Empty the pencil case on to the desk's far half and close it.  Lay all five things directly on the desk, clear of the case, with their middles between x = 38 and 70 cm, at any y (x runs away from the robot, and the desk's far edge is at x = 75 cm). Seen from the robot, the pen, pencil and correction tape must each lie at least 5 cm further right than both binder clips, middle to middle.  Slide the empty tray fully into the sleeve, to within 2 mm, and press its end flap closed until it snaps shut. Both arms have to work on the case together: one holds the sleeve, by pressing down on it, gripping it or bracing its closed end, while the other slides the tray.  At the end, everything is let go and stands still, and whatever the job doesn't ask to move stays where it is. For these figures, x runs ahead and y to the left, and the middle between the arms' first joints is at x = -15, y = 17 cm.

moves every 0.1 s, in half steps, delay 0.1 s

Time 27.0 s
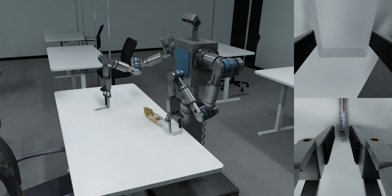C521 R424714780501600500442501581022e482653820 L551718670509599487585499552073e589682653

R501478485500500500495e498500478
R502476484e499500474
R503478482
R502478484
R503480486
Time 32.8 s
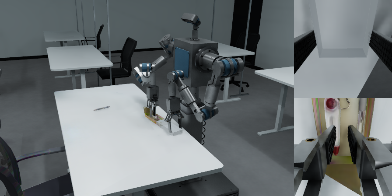C521 R514716729501600501415501447018e497667792 L551718670509599487585499552073e589682653

R494500498
R493500495
R495500496
Re509506499
R500494500e508506496
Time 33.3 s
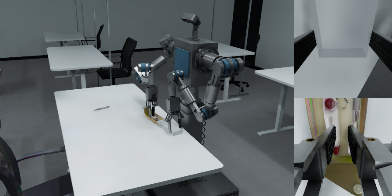C521 R513716728500600501415501447018e497667791 L551718670509599487585499552073e589682653

R500490500
R501492503
R504496506500498500500
R504498508500498500508
R504498508500498500508
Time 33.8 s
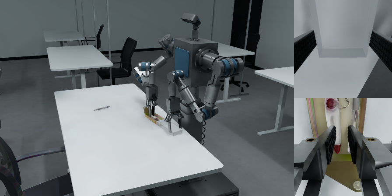C521 R513714729500600500415500447019e497667791 L551718670509599487585499552073e589682653

R504498508500500500506
R504498506
R502500505
R502500505
R502498505500498500505
